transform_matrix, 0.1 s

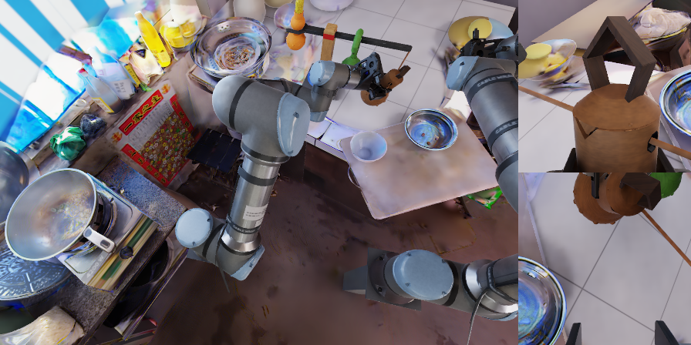R 621 -391 280, 42 29 -86, 86 17 48, 60. L 649 -221 187, 40 -78 -49, -92 -31 -26, 58. Camera -108 3 973, 38 19 -91, 21 -97 -11
right matrix: -0.288 0.858 0.424 0.621 0.941 0.172 0.291 -0.391 0.177 0.483 -0.857 0.280; gripper: 0.060
left matrix: -0.056 -0.915 0.399 0.649 -0.550 -0.305 -0.777 -0.221 0.833 -0.263 -0.486 0.187; gripper: 0.058

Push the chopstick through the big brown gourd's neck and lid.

right matrix: -0.288 0.858 0.424 0.620 0.941 0.172 0.291 -0.391 0.177 0.483 -0.857 0.280
left matrix: 0.058 -0.868 0.493 0.688 -0.400 -0.473 -0.785 -0.265 0.915 -0.152 -0.375 0.183; gripper: 0.018
